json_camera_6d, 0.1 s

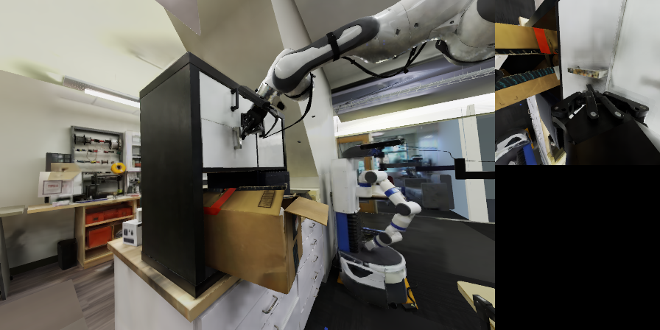R -19 -122 675, -51 77 39, -63 -64 44, 0. Camera 370, -5 -100 5
{"arm": {"position": [-0.019, -0.122, 0.675], "rotation": [-0.587, 0.014, -0.810, -0.625, -0.643, 0.442], "gripper": 0.000}}

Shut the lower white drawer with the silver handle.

{"arm": {"position": [-0.029, -0.123, 0.684], "rotation": [-0.574, -0.008, -0.819, -0.615, -0.655, 0.438], "gripper": 0.000}}
